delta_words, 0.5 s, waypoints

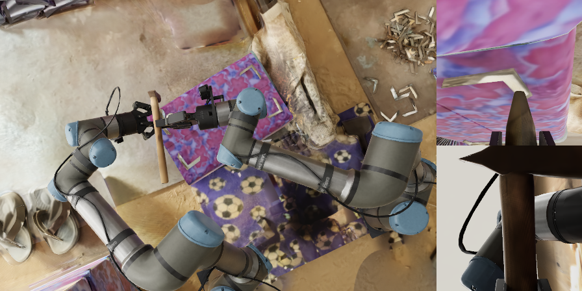R -186 1073 143, -99 0 -16, 1 100 -7, 24. L -212 1248 194, 77 58 27, -33 0 94, 30. Camera 1498, -1 100 7, 100 1 0

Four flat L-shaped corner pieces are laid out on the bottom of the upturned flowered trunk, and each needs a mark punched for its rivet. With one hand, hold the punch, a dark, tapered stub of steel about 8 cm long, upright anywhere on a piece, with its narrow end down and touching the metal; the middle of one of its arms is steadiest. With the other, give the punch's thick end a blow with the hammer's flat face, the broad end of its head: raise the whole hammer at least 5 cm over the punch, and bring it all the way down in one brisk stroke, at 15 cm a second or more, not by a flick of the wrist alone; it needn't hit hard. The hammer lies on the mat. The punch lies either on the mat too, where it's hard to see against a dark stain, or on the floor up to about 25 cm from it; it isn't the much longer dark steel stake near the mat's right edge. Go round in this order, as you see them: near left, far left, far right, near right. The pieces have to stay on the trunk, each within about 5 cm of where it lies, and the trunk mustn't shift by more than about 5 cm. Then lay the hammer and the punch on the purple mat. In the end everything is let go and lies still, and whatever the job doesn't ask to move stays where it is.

R down 28 near 10 tipaway 0 close 24 L right 1 down 2 tipaway 0 close 30
